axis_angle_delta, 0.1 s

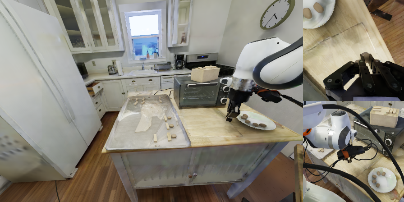R 360 -62 93, 2 -2 -100, -35 94 -2, 15. Camera 298 483 428, 71 -53 -47, -63 -78 -7

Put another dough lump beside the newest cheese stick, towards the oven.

position: 3.3 4.4 -0.6; rotation: 0.22 0.27 0.94 4.3; gripper: 0.0
